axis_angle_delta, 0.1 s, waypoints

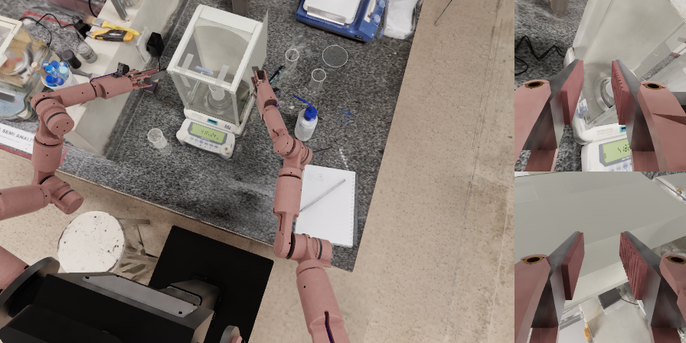R 736 -13 234, 76 50 -42, -44 -8 -89, 30. L 617 268 277, 74 -45 -50, -26 -87 41, 23. Camera 169 -216 1220, 26 9 -96, 32 -95 0

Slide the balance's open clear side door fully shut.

right position: -0.1 0.1 0.0; rotation: -0.71 0.13 0.69 1.2; gripper: 3.0
left position: -0.1 -0.3 -0.5; rotation: 0.07 0.81 -0.58 0.5; gripper: 2.4
